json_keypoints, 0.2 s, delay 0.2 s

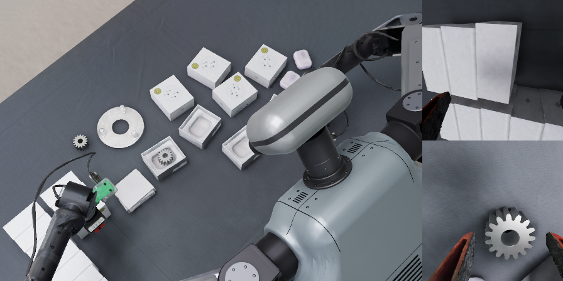R 227 -239 29, -15 9 -98, 51 86 0, 57. L 419 374 145, 25 1 -97, -97 -6 -25, 91. Camera -81 399 1390, 32 -28 -90, -66 -75 0
{"right": {"points": [244.9, -249.5, 146.8, 207.3, -272.1, 28.6, 246.7, -205.8, 28.6]}, "left": {"points": [388.8, 372.7, 261.4, 365.1, 371.1, 131.3, 472.7, 377.4, 159.2]}}

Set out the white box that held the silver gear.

{"right": {"points": [244.8, -249.0, 162.4, 207.0, -271.8, 44.3, 246.9, -205.7, 44.0]}, "left": {"points": [388.6, 372.8, 261.3, 365.0, 371.3, 131.1, 472.5, 377.5, 159.1]}}
